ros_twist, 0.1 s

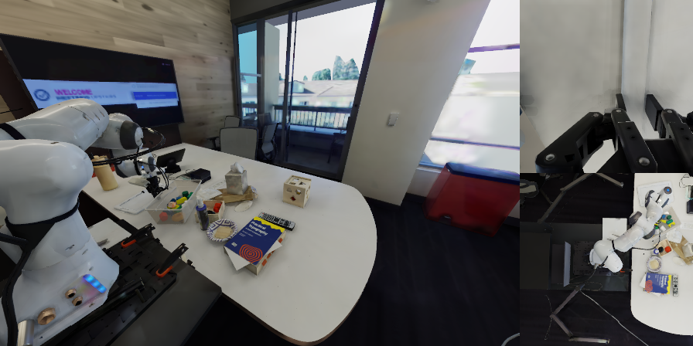R 472 539 19, -1 0 -100, -17 98 0, 28. Camera -6 -540 655, 78 45 -44, 49 -87 -1

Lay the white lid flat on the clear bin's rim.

twist: {linear: {x: 0.000, y: 0.000, z: 0.000}, angular: {x: 0.00, y: 0.00, z: 0.00}}
gripper: {position: 0.008}
